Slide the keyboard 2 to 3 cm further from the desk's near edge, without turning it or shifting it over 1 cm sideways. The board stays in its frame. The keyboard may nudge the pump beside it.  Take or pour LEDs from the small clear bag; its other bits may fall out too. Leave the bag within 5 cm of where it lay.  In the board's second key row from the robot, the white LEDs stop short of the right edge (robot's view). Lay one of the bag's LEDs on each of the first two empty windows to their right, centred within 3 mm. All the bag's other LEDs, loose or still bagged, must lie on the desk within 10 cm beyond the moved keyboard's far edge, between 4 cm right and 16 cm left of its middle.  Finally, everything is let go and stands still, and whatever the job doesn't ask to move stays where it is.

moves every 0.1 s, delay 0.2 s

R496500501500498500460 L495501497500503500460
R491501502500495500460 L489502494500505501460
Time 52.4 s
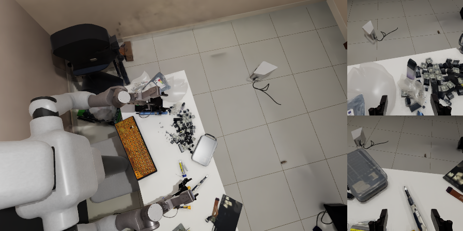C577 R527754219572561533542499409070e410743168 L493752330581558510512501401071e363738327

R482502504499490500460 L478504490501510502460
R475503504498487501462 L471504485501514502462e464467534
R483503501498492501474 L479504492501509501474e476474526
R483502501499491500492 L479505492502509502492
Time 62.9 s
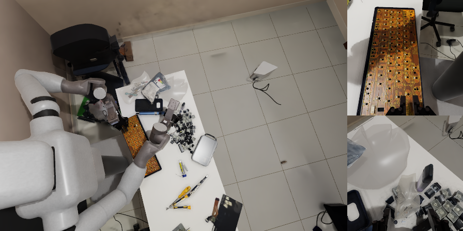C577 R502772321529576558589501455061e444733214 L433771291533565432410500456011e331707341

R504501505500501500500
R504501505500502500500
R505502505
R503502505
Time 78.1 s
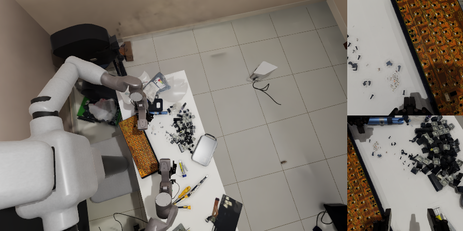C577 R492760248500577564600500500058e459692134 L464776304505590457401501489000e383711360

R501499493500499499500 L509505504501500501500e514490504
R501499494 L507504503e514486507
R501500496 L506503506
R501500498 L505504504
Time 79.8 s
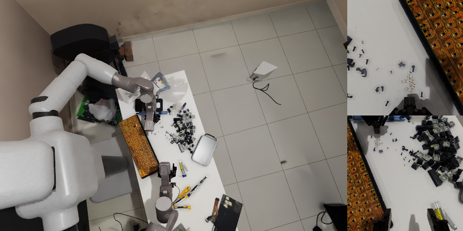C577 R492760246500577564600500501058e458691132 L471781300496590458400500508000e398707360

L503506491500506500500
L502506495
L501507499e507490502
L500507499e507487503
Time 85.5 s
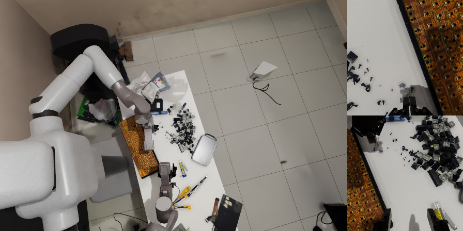C577 R492760246500577564600500501058e458691132 L469774287505598481401502486002e413693359

L492500461499494499500
L493501474499497500500
L495501475499496500500
L495500469500493499500
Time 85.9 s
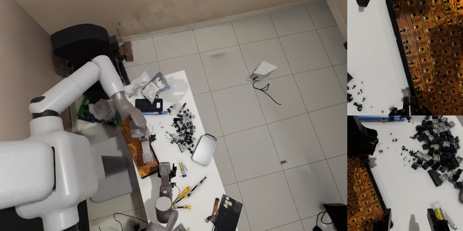C577 R492760246500577564600500501058e458691132 L467774274507598482403503477002e420697353

L496500466503492498500e544462475
L497501477504494498500e534470478
L496502474504493498500e530485474
L496502469503493498500e525500471
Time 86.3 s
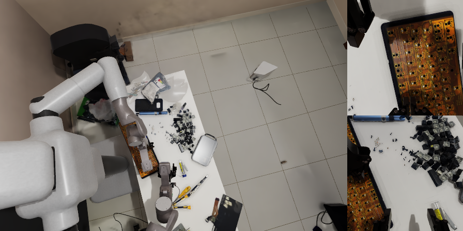C577 R492760246500577564600500501058e458691132 L465774261510598481405503468002e430693345

L494501464501494498500
L496501477500497499500
L495503477500497500500e514496480
L497504475500495500500e519488474
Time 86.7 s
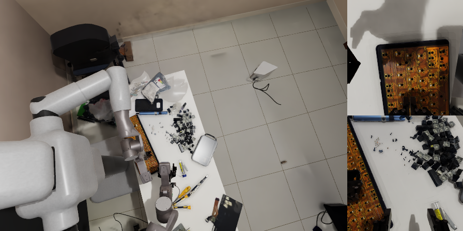C577 R492760246500577564600500501058e458691132 L463775251513598484408505461002e437692337

L498503477501498498500
L499503484501498499500
L498505486e511488482
L499507488e511485483
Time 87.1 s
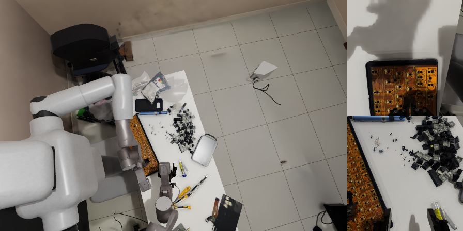C577 R492760246500577564600500501058e458691132 L461776241514598484411505456002e443690328

L500506493
L499505494
L499504494
L499504494e505493490
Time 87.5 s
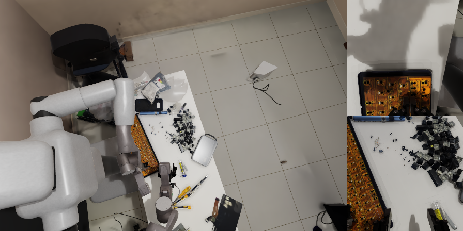C577 R492760246500577564600500501058e458691132 L461778238514598485410506456002e446687323

L499505495e505492490
L501506497
L500505498
L499502499
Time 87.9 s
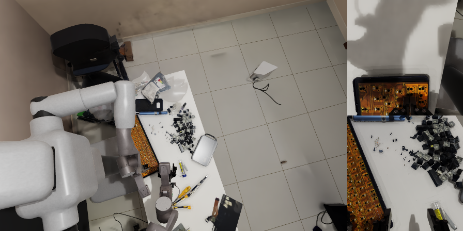C577 R492760246500577564600500501058e458691132 L461780236514598485411506456002e447686320

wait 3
L501500500
L502500501
L502500502
L501500502
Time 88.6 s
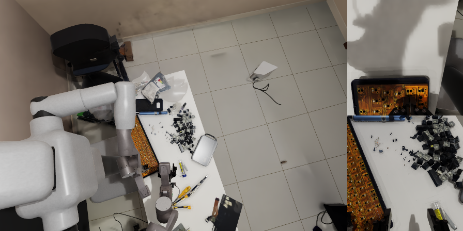C577 R492760246500577564600500501058e458691132 L461780236514598485410506456002e447687320

hold
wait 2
L501500500500499499507
L501500500500499499507
L499500500500500500505
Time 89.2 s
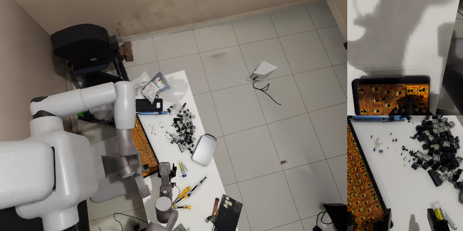C577 R492760246500577564600500501058e458691132 L461780236515598485411507455004e447687320

hold
hold
hold
L500493500500500500505
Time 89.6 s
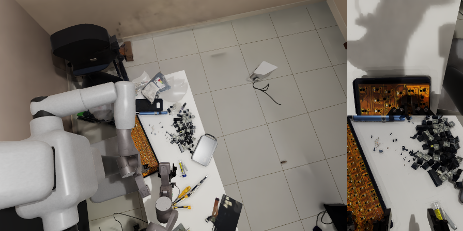C577 R492760246500577564600500501058e458691132 L461780237514598485411506455008e447686320

L500486500500500500505
L501481503500500499511
L499481506500500499509
L500489504500500500505
L501496501e501492501
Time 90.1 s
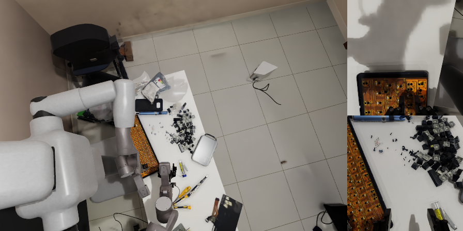C577 R492760246500577564600500501058e458691132 L460774238514598485411506455019e447683321

Le501495499
hold
hold
hold
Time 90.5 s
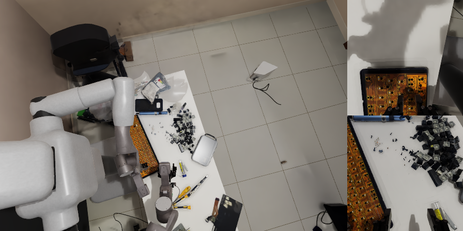C577 R492760246500577564600500501058e458691132 L460773238514598485411506455020e446681323

L503500510498504500495
L505501520497508500495
L506502531497510501495
L505502534496512501495e483476534
L505502528497508501495e489471522
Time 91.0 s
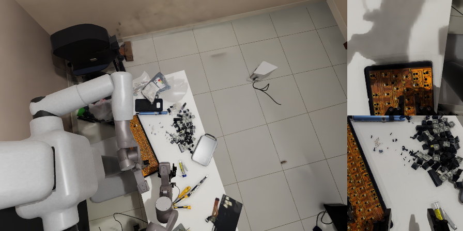C577 R492760246500577564600500501058e458691132 L462774246511597478405504468014e442678332

L507501531498509500495
L507502534496512500495
L507502530498508500495
L507502530498508500500
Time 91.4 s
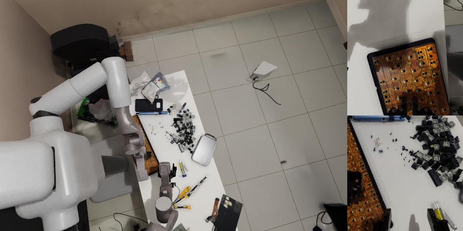C577 R492760246500577564600500501058e458691132 L463774256507596471402502482004e437671340

L508502533496512501500
L509502531498508501500
L510502531498507500500e485499515
L508502533496511500500e482503519
